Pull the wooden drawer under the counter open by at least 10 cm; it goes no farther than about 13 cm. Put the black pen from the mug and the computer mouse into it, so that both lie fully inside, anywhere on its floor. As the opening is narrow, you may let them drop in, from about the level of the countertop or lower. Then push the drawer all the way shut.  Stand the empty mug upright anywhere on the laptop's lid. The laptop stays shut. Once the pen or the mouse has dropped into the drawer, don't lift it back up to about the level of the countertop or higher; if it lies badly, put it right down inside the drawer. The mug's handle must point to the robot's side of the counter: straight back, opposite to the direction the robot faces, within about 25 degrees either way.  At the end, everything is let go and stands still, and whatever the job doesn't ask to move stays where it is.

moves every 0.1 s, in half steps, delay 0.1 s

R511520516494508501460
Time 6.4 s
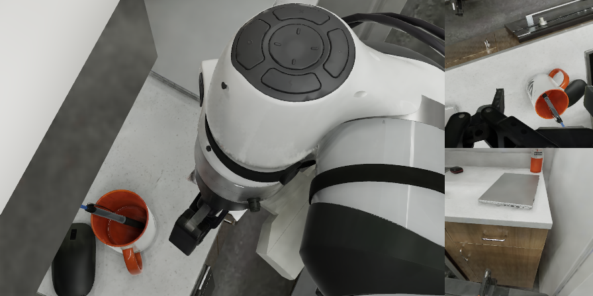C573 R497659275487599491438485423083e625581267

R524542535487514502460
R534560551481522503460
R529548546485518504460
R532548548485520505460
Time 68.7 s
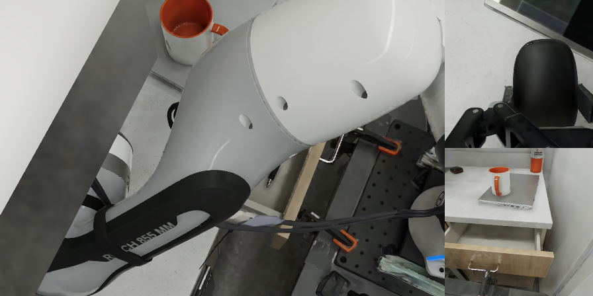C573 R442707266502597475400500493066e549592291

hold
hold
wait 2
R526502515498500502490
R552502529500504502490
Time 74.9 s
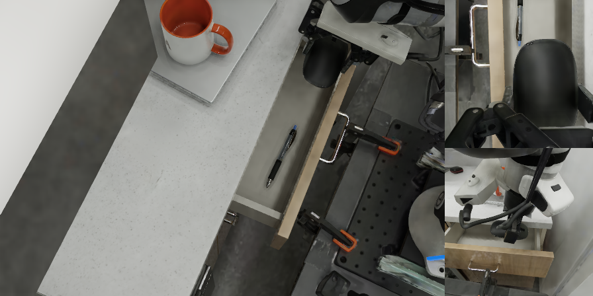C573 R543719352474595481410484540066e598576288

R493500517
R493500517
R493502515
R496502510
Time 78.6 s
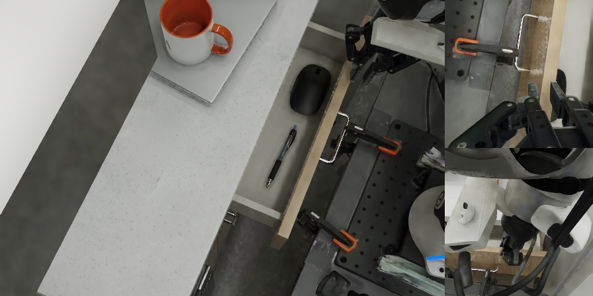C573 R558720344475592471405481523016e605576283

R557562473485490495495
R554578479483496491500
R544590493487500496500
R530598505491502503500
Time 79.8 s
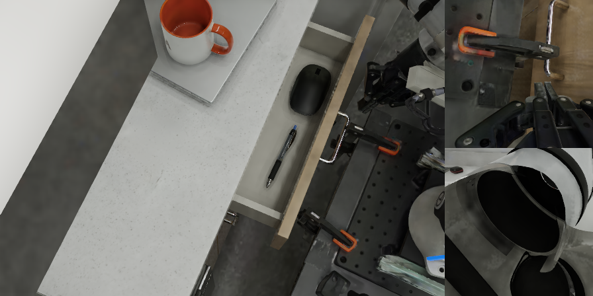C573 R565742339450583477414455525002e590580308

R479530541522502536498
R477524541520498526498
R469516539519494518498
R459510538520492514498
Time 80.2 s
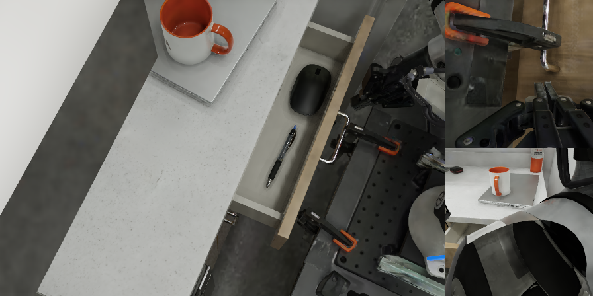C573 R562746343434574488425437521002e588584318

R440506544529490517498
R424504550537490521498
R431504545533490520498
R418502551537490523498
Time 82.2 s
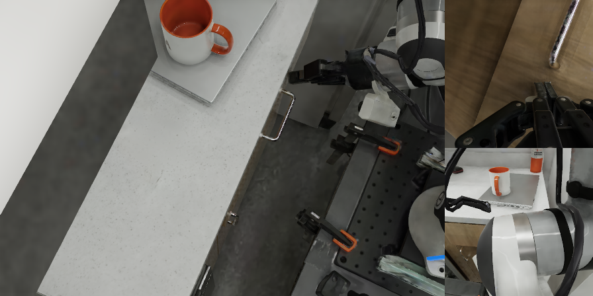C573 R533746357418555512443419483002e577593328

R471498527507496505498
R471498529507498505498
R473500528507498505498
R475500526505498505498
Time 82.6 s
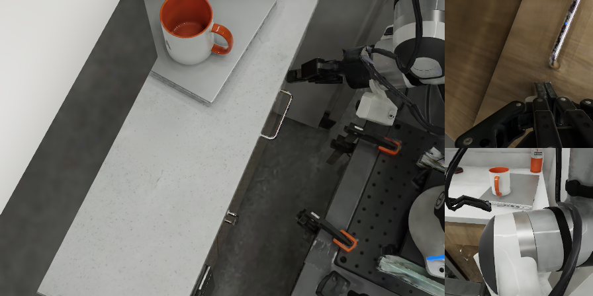C573 R531746357417555512444419482002e576593329

R477500525505498505498
R479500525505498505498
R480500523505498505498
R480500523505498505498
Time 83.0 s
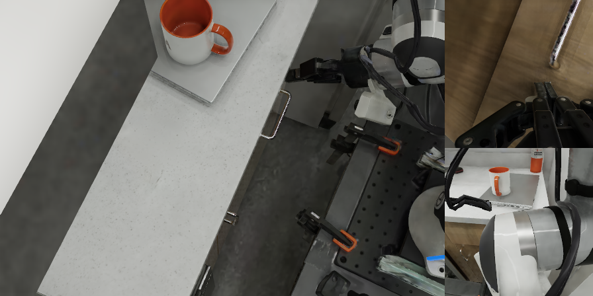C573 R531746358417555512444419482002e576594329

R482500521505498505498
R487500518
R494500511
R497500508
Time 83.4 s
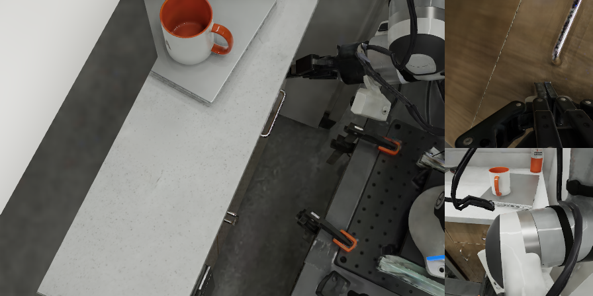C573 R529746360416553512445419480002e575594330

R497498508
R497498506
R519488487490500490540
R540480468479498482540
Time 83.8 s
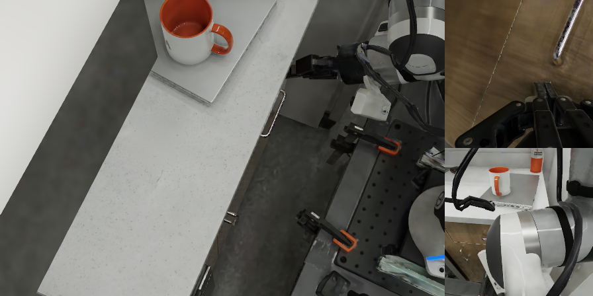C573 R529747360416554512445419480003e575594330

R540478468479498482540
R557464453472496475540
R574456438467496470540
R575442418463490467540
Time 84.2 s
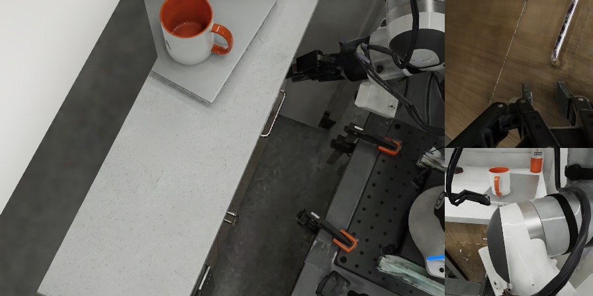C573 R532746358421561505439422488035e577591326

R569428408465486470540
R548408399468476474535
R531396394472468477526
R517388391473464479518
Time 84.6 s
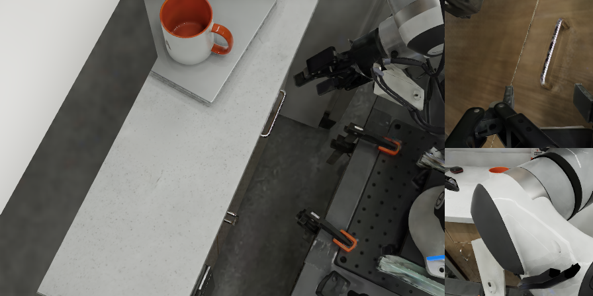C573 R538738347430569484431428494069e584583313

R511388390477462482509
R509388388476460484500
R508390386476460486500
R513422413484474489500
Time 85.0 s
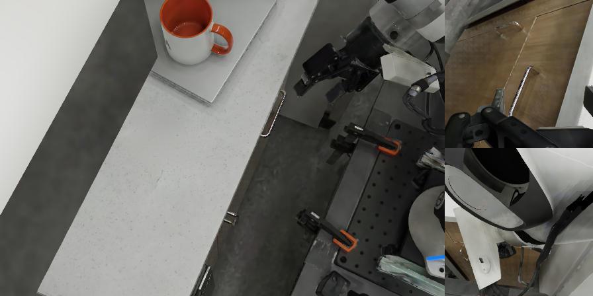C573 R536722334441570460427432488083e593577297

R518456442492486490500
R523484461497496493500
R526500470497498493500
R525504474497498493500
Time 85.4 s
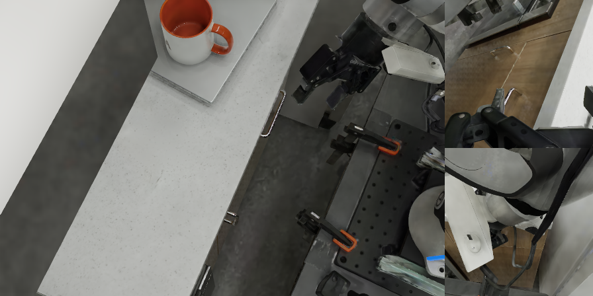C573 R535714329446570452427433484083e599576289

R523504475497498493500
R518500481
R512496488
R507494495
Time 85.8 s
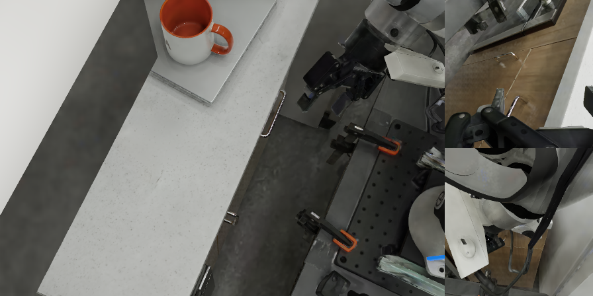C573 R538715326449570450426435484083e600576288

R504496501
R503498505
R503500505
R501502504
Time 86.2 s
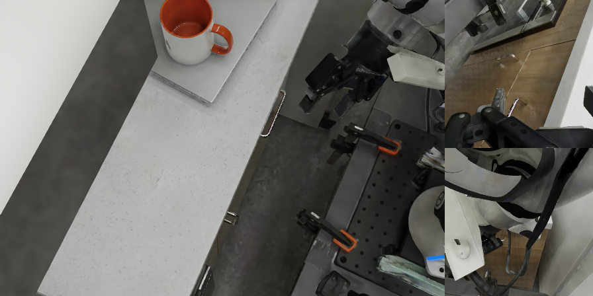C573 R538714325449570451426435484083e601575286

R501504504
hold
hold
hold
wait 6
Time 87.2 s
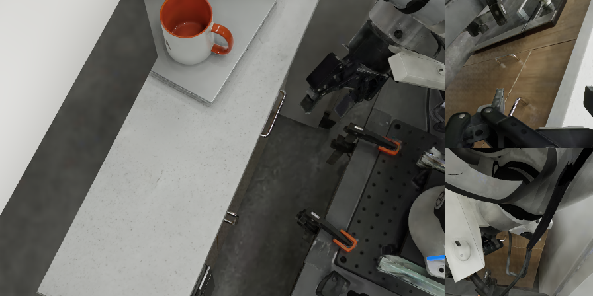C573 R539715325449570451425435485083e601575286

R497500504
hold
hold
hold
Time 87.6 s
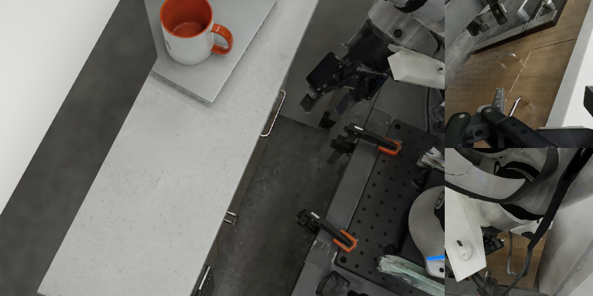C573 R539715325449571451425435485083e601575287

hold
hold
hold
hold
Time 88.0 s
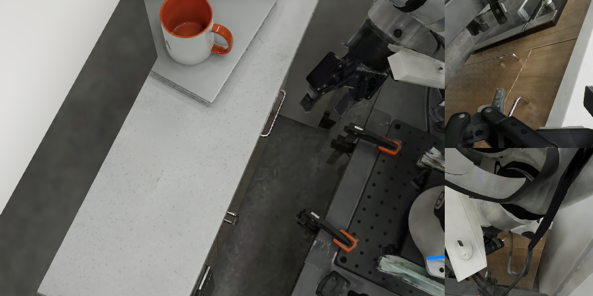C573 R539715325449571451426435484083e601575287

hold
hold
hold
hold
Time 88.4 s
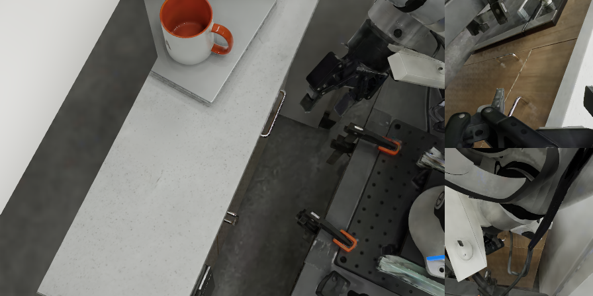C573 R539715325449571451426435484083e601575287

hold
hold
hold
hold
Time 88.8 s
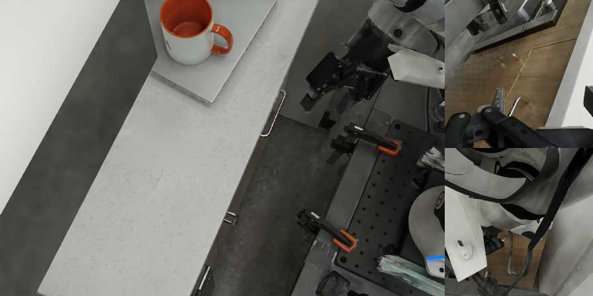C573 R539715325449571451426435484083e601575287

done
